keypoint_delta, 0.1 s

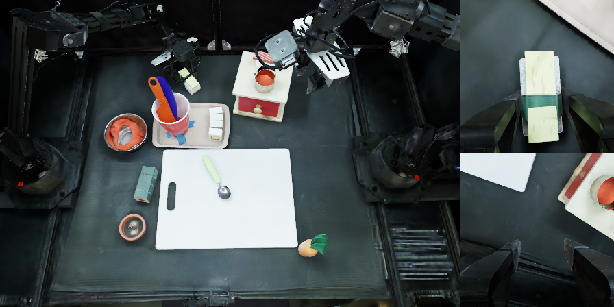R 161 566 420, -13 99 -5, -36 0 93, 42. L -132 826 615, 34 84 -43, -79 0 -62, 36. Camera 843, 0 91 40, 100 0 0

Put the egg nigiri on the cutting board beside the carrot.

R515502470512501505505502493 L500500500528500522472500478
